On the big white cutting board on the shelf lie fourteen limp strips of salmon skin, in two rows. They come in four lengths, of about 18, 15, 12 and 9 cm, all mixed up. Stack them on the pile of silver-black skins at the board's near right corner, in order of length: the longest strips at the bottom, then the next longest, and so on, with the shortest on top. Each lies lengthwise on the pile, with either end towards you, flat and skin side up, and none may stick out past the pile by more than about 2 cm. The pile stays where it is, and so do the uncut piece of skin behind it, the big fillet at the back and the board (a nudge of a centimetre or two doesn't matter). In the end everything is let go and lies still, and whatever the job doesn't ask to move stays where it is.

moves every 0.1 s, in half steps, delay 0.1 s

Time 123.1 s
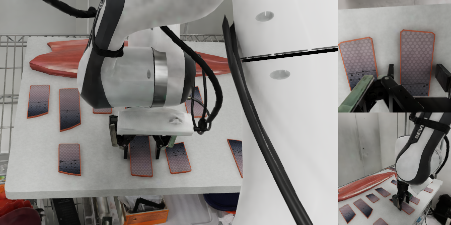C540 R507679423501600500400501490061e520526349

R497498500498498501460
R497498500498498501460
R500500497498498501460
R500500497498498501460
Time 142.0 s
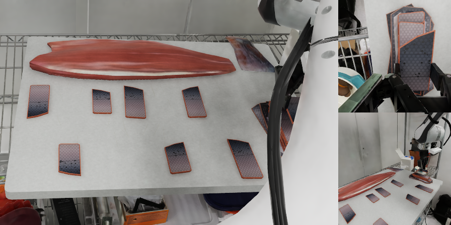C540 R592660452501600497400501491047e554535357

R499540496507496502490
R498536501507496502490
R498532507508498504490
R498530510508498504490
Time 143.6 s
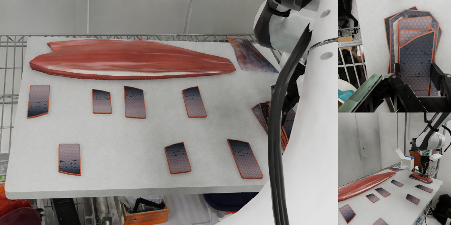C540 R592669450500600499400500490047e555538359

hold
hold
hold
hold
R499498498500500500519
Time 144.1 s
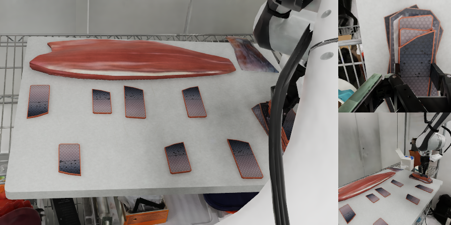C540 R592670451500600500401500490047e556538359

R499498498500500500519
R499488498500500500519
R499478498500500500513
R487462487500500500505
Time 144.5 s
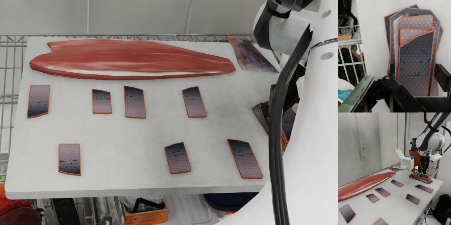C540 R592670451500600500401500490063e556538359

R475448476
R455452454497498500500
R436462434497496500500
R441474437
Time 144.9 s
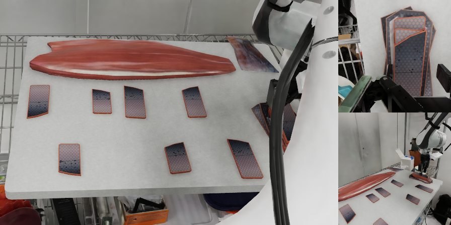C540 R589666449499600500401499489066e554534357

R437486430499496498500
R438490424499496498500
R451490434
R447496432499496498500
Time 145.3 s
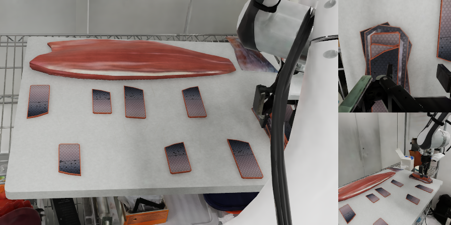C540 R580666441499600500401499486066e551528353

R443502430
R452500441499496498500
R453512443
R458516449500498497500
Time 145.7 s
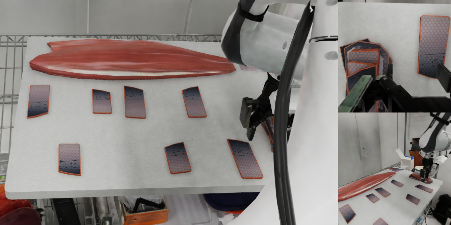C540 R572668433499600500401499483066e548524351

R462520454
R474512465500500497500
R483512475
R490512485
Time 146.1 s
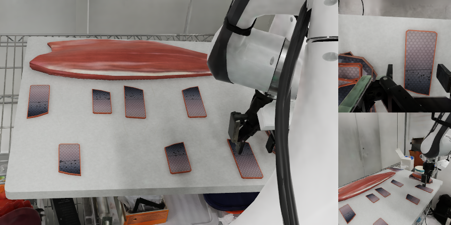C540 R567673428499600500402499481066e546524350

R492516491
R494518492
R493520495
R495522497
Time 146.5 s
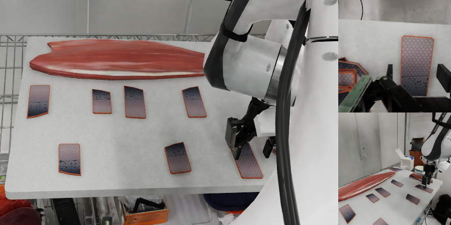C540 R566675425499600500402499480066e546524351

R496522498
R497522500
R497518500
R497512503
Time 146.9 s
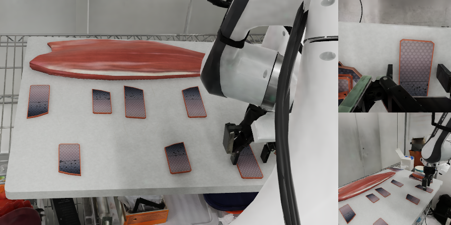C540 R565678425500600500402500480066e546525352

R498508504
R499504506
R499502506
R499502506
R499502506
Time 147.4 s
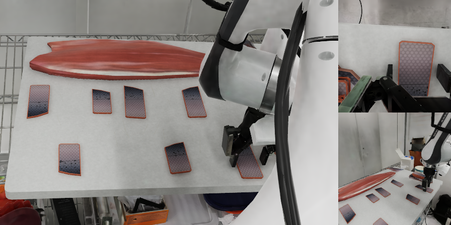C540 R565679424500600500402500480066e546526352

R499502506
R501502504
R501502504
R501502504
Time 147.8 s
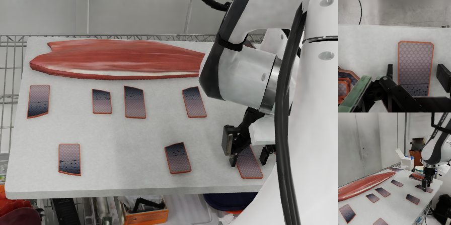C540 R565679425500600500402500482066e546526352

R501502504
hold
hold
hold
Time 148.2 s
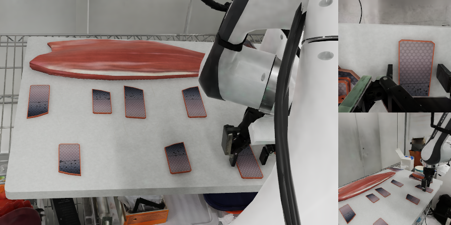C540 R565679425500600500402500482066e546526353

hold
hold
hold
R500498500500498500460
R500498500500500500460
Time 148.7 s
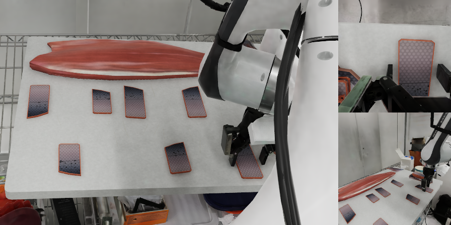C540 R565679425500600500402500482064e546527353

R500498500500500500460
R500496500500500500460
R500494497497500500460
R502494496497500500460
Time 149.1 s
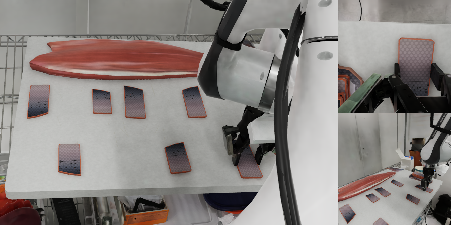C540 R564679426500600500402500482048e546526353

R502478496497500500460
R501462494
R501434494
R500406490
